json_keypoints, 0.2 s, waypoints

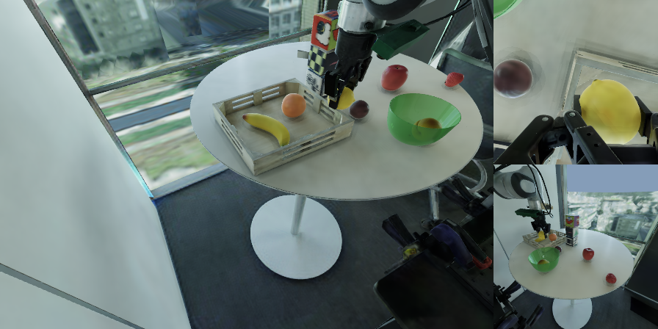R 536 112 109, 0 1 -100, -22 97 1, 52. Camera 162 535 449, 63 -26 -73, -45 -89 -7
{"arm": {"points": [536.0, 110.3, 229.1, 544.2, 76.9, 108.7, 528.2, 146.9, 109.6]}}

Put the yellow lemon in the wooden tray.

{"arm": {"points": [558.3, 136.4, 198.2, 561.3, 120.5, 78.2, 554.7, 151.4, 78.1]}}
